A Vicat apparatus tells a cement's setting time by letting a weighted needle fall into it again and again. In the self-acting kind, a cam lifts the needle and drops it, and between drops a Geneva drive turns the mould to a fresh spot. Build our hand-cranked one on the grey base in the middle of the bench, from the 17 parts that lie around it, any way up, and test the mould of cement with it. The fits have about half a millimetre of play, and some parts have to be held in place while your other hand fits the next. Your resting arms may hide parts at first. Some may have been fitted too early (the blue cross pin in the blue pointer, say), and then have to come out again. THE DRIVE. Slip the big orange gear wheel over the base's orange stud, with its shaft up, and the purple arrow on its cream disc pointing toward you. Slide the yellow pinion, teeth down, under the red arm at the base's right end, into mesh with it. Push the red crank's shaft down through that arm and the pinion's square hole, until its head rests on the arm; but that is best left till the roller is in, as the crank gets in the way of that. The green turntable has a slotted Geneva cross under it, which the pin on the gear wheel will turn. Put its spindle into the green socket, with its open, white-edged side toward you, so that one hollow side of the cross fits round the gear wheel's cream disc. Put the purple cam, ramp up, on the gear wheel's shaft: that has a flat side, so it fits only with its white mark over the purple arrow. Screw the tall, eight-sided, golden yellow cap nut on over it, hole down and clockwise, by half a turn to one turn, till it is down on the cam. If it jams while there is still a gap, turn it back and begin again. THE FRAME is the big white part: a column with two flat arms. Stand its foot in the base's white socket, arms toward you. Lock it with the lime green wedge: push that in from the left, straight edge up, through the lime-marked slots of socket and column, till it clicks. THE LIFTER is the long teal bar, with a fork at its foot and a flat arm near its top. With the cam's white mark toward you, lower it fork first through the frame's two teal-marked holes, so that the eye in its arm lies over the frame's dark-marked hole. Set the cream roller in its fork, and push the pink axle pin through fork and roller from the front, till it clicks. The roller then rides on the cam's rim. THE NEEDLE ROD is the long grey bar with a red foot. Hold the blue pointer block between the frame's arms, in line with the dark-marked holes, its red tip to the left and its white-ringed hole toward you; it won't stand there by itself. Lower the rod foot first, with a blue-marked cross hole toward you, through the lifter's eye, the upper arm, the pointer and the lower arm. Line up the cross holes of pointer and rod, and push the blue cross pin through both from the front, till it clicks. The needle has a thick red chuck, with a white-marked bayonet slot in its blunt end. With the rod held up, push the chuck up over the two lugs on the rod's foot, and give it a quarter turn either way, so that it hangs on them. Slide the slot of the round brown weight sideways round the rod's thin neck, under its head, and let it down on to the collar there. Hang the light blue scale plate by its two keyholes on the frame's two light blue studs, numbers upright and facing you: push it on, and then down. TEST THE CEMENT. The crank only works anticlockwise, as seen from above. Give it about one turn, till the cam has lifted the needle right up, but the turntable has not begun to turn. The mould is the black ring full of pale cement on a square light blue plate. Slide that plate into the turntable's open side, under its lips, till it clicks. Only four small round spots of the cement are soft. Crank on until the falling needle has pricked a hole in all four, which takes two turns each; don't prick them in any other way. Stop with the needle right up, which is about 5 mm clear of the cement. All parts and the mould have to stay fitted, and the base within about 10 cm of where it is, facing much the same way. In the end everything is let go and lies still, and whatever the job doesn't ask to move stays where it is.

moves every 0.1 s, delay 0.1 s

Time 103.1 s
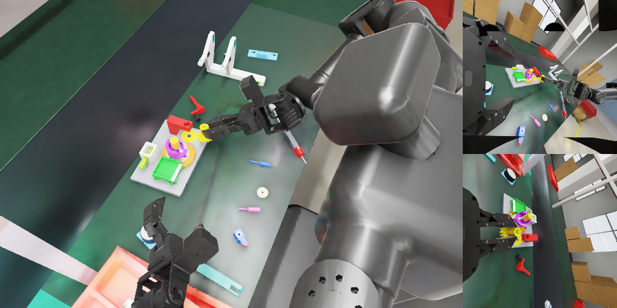C558 R481699399413548506519521596025e602629434 L472673327492549587571564470108e498607196

R503516521515493508490 L496499493496489486500
R500518515512494506490 L497499493496489486500
R497518512509495505490 L497500493495489486500e503491498
R492517505505497503490 L497499494496490488500e501491499
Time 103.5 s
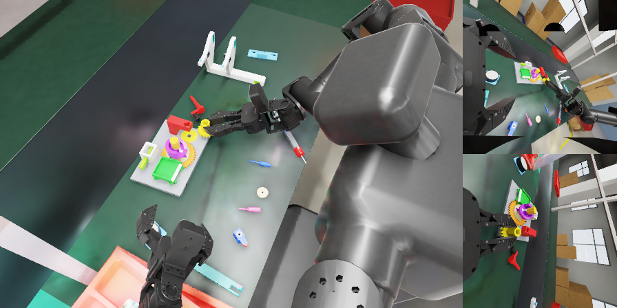C558 R480705407407535506507502600025e602633432 L471674323489557581589542482108e501605195

R492517501 L497499494497492490500
R491512497 L498500495497494492500
R495507499 L499500497498497496500
R498502500 L498499496498494493500
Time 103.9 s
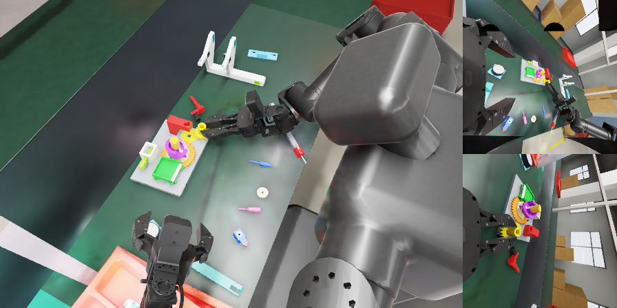C558 R477710407406535506506500600025e599637431 L470674321489561578594532489108e501603194

L497500493496490487500
L497498496498494493500
L496497497498494494500
L497500495497491489500
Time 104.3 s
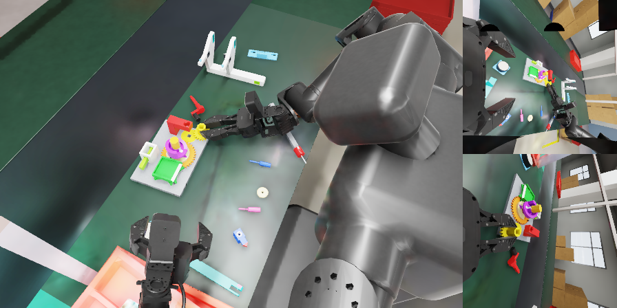C558 R477710407406535506506500600026e599637430 L469674319490566574599516499108e502603194

L497498497498494493500
L496499496497494492500
L496500494496491489500
L494498496498493493500
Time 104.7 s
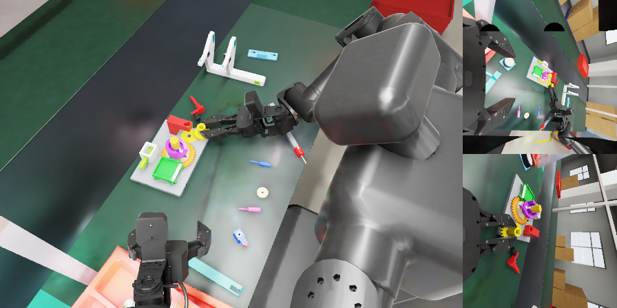C558 R477710407406535505506500600026e599637430 L468674317492571570599501510108e501602195

L496498499500498498500
L498500500
hold
hold
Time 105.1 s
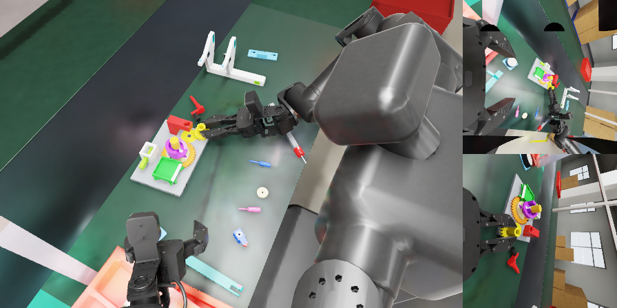C558 R477710407406535505506500600026e598637430 L468674317492571570599499512108e501602195

hold
R495500500
R489501501
R485500500500500499490
R484500501
R485499501
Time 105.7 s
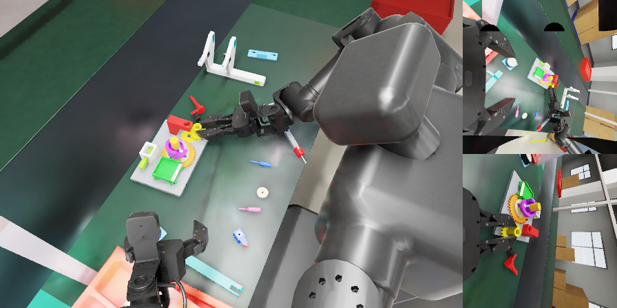C558 R472710408407536506506500600026e596638430 L467674317492571570599499512108e501603195

R488500500
R491500500500500499490
R492500498
R492500497
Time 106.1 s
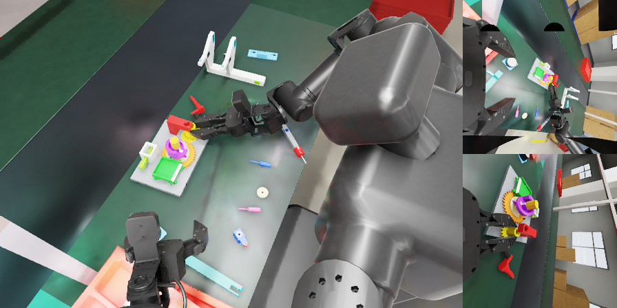C558 R468710408407537506506500600025e593639430 L467674317492571570599499512108e501603195

R495501496
R497501496
R497500495
R498500495
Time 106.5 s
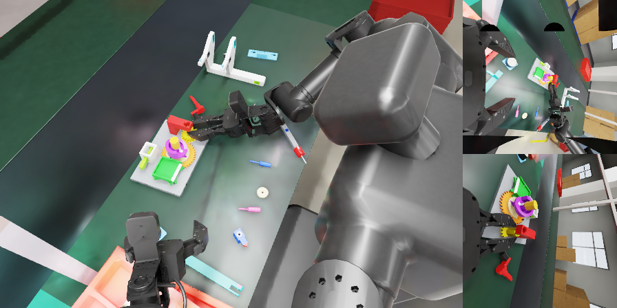C558 R466710407407537506506500600025e592640429 L467674317492571570599499512108e501603195

R499500497
hold
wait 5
R500500499500500500517
R500500500500500500517
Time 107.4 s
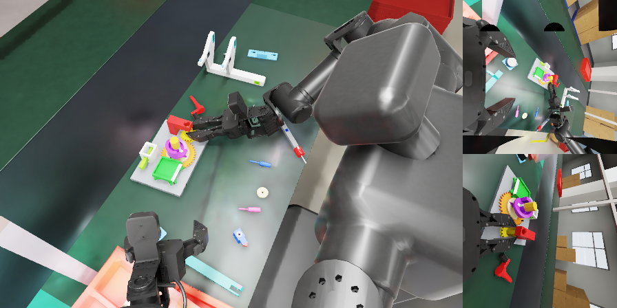C558 R466710406407537506506500600026e592640429 L467674317492571570599499512108e501603195

R500501500500500500515
R500501500500500500507
hold
hold
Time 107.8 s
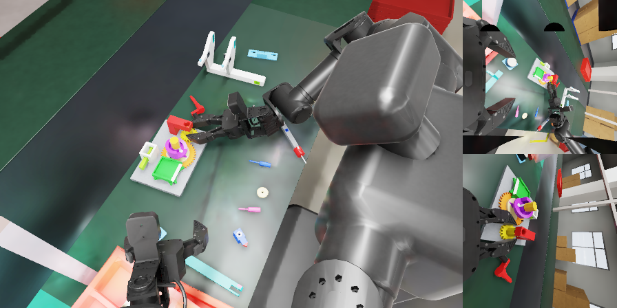C558 R466710406407537506506500600041e592640429 L467674317492571570599499512108e501603195

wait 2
R507498499
R513495499
R516496500
R514497501
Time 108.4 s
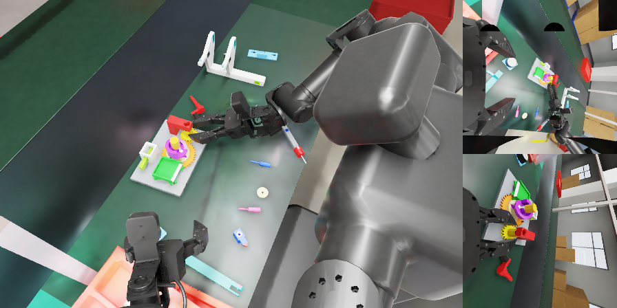C558 R469709405407536506506500600041e594639430 L467674317492571570599499512108e501603195

R512497500
R510498501
R509498501
R509498501
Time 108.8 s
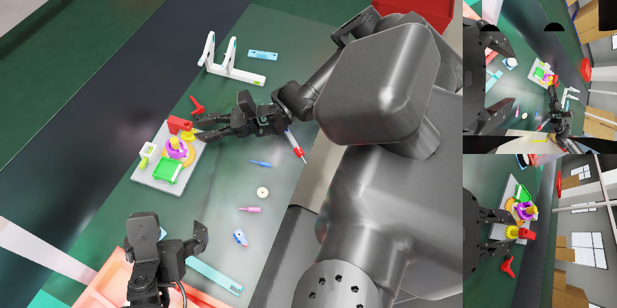C558 R473707405407536505506500600041e597637431 L467674317492571570599499512108e501603195

R509498501
R509499500
R506500501
R503501501
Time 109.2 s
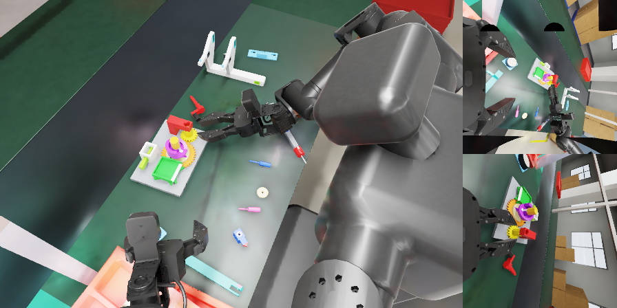C558 R475706405407536505506500600041e598636431 L467674317492571570599499512108e501603195

hold
hold
hold
L496502505499493495460
L492505511498486491460
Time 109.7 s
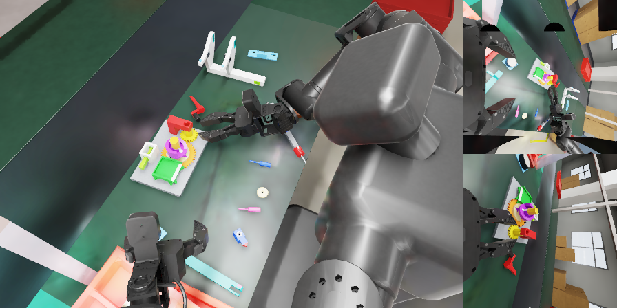C558 R476706405407536506506500600041e599635432 L467674317492572569598495517104e499603196

L489505514498485490460
L490505514499485490460
L489505513499484490462
L490506513499484490472
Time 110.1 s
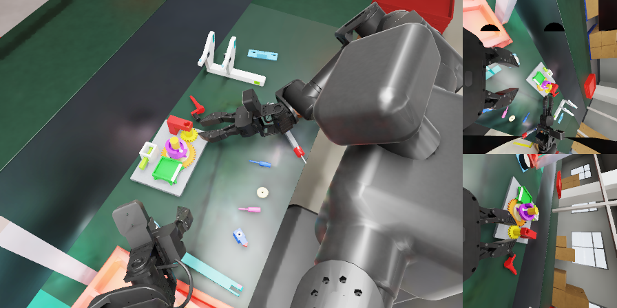C558 R476707405407537506506500600041e599635432 L464676322488575566591483537055e492606200

L490507513499484490485
L491507513498485489495
L491507513498485489500
L490506513499484489500
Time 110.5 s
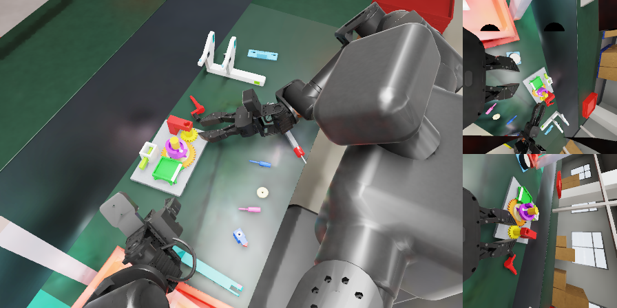C558 R476707405407537506506500600041e599635432 L459679329485578560574469559034e485610206

L491508512499484489500
L491508513498484489500
L492508513498485489500
L491507513499485490500
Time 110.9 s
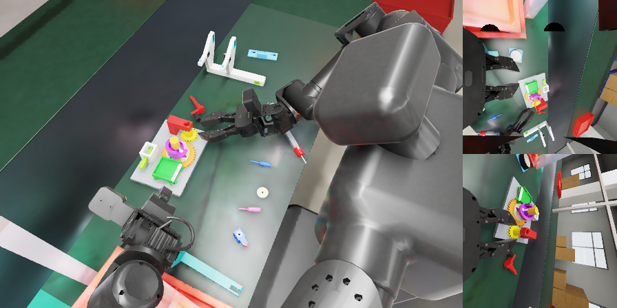C558 R476707405407537506506500600041e599635432 L456681333484582556555461574034e479614212

L491508513499484489500
L492508513498484489500
L492507513498484489500e491517518
L492506513499485489500e493518518
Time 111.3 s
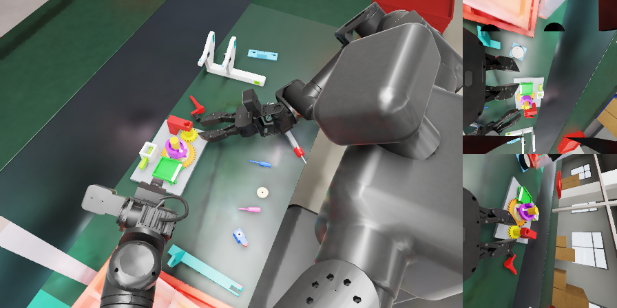C558 R476707405407537506506500600041e599635432 L452684339485585550530456585034e475618219

L491506514499484489500
L491506513499484489500
L492506514499484489500
L491506513499484489500
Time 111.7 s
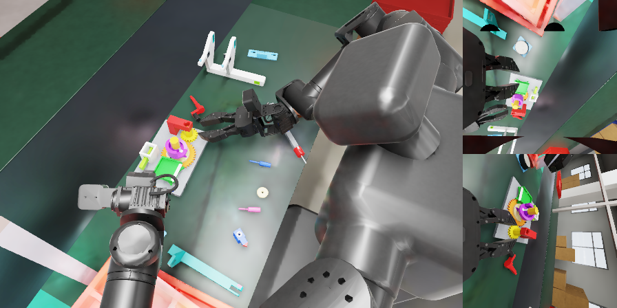C558 R476707405407537506506500600041e599635432 L448687345488589545498455589034e471625229

L492506514499485489500
L490506513498484489500
L490506514499484489500
L491505514499484490500
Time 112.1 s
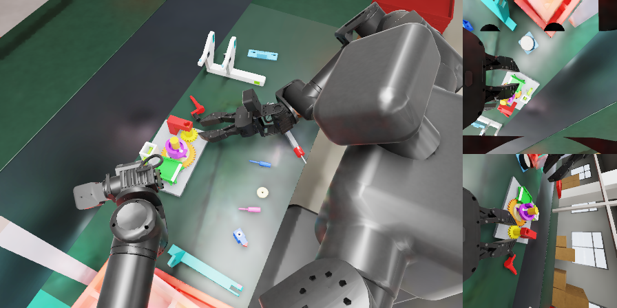C558 R476707405407537506506500600041e599635432 L445690351493591541470459586034e468630239

L491506513498484489500e500518527
L492505515499484489500e501519528
L491506514500483489500
L492506513499484489500
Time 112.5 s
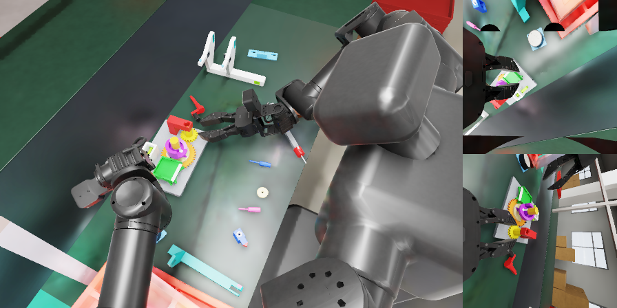C558 R476707405407537506506500600041e599635432 L441693356498592539445467576034e468635250

L491506513498484489500
L490505514499484489500
L490504514499484489500e505512531
L490505513499484488500e507512532
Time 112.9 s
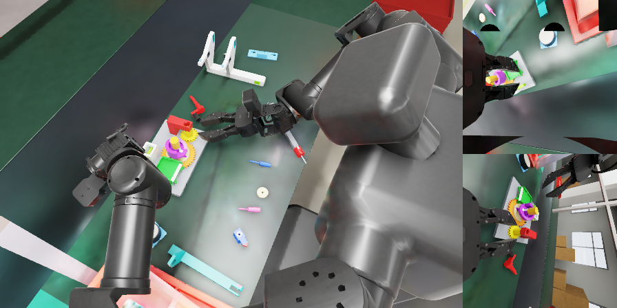C558 R476707405407537506506500600041e599635432 L437695362504593536424479562034e468638262

L492506515500483488500
L490506513499483489500
L491506514499485489500
L491506512499486490500
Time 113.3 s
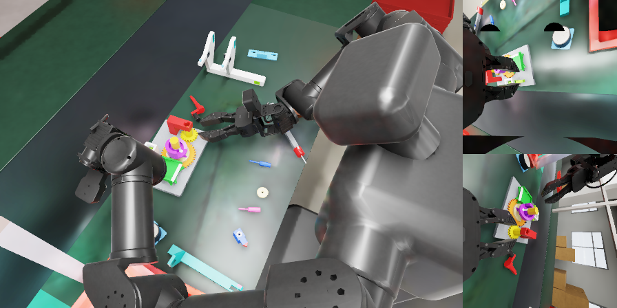C558 R476707405407537506506500600041e599635432 L435698368511592537410493543034e470640274

L494504507499491494500
L497505504500496498500
L499507504e506506507
L502508504e506507507
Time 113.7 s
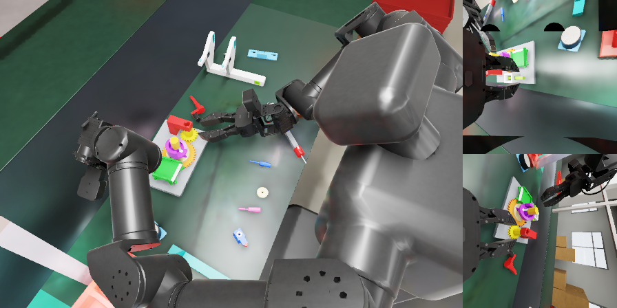C558 R476707405407537506506500600041e599635432 L432700370511592537406497535034e471640281

L504508503500500498500
L501507502
L500506503
L501506504500499499500
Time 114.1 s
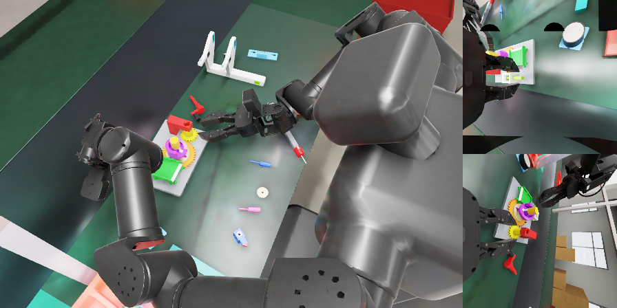C558 R476707405407537506506500600041e599635432 L433703371513592537406499534034e473642283

L501504502
hold
hold
hold
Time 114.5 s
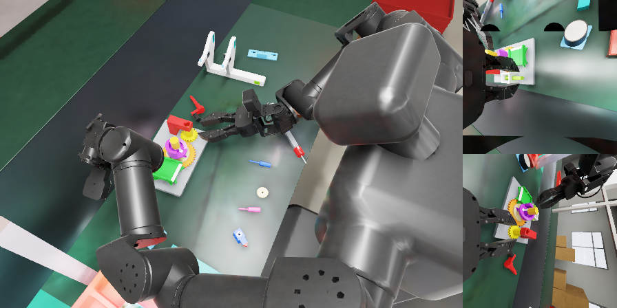C558 R476707405407537506506500600041e599635432 L433704372513592537406499534034e474642284

L501508503
L501514506502500500500
L503513505
L502511503
L502509504
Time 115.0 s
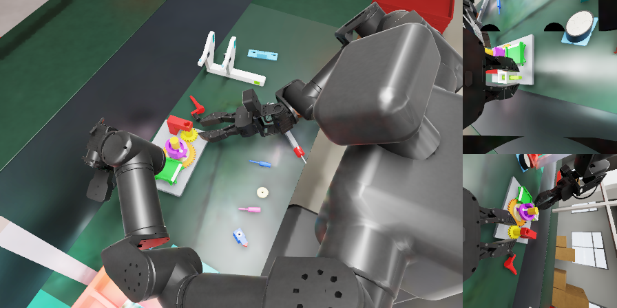C558 R476707405407537506506500600041e599635432 L433709374513591539406499534034e475644285

L502509504
L502508503
L502505503
L502505503
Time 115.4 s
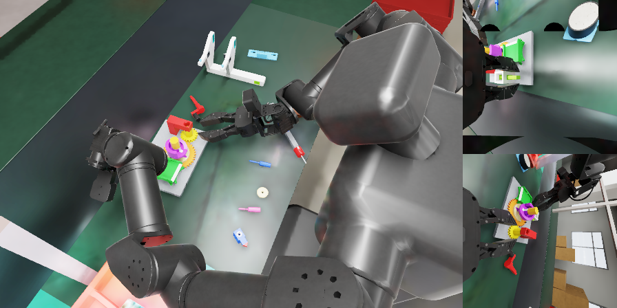C558 R476707405407537506506500600041e599635432 L434712375513591539406499534034e476644286

L501506503
L502506502
L501504501e505504504
L501501501e504503504
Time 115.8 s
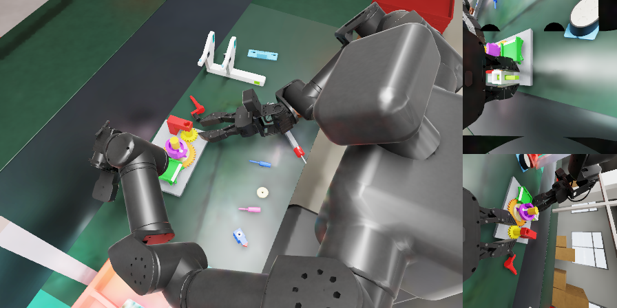C558 R476707405407537506506500600041e599635432 L434714376512591539406499534034e477645287

L502500501
hold
hold
L501500501500500499466
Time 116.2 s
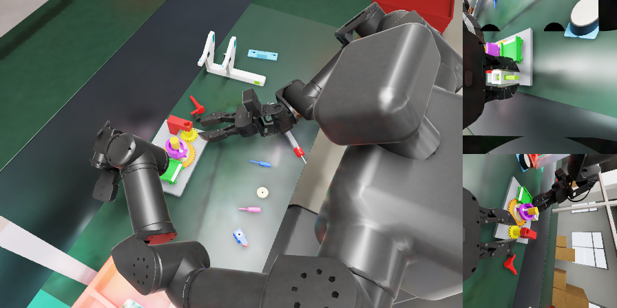C558 R476707405407537506506500600041e599635432 L434714376513591539406499534034e478646288

L501500501500500499466
L500499500500500500476
L500499500500500500489
L500500500500500500489
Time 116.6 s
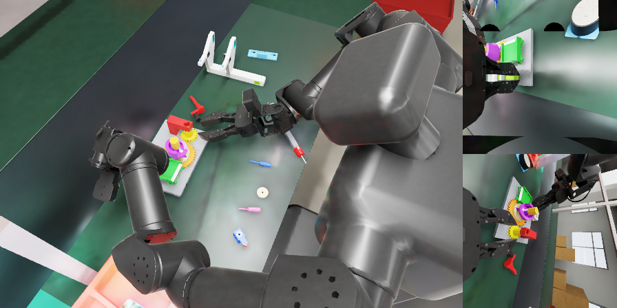C558 R476707405407537506506500600041e599635432 L435714376513591539406499534012e478646288

L500500500500500500488
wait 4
L499500498
L498500496
L498500495
L498500495
L498500495
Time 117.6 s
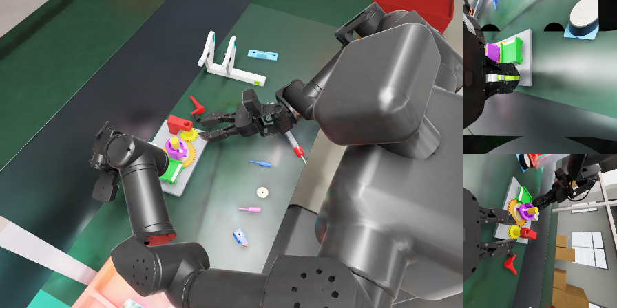C558 R476707405407537506506500600041e599635432 L434714375513591539406499534012e477646287

L498501496
L498501496
L498501496
L498501496
L498501496
L498501496
L498501496
L498501496
L498501496
L498501496
L498501496
L498501496
L497502495498499500490
L495503494496499500490
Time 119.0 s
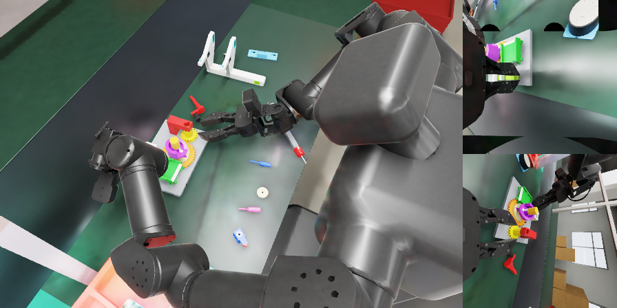C558 R476707405407537506506500600041e599635432 L434714375513591539406499534012e477646287

L494503493495498500490
L494502496496498501490
L495502497
L495502497
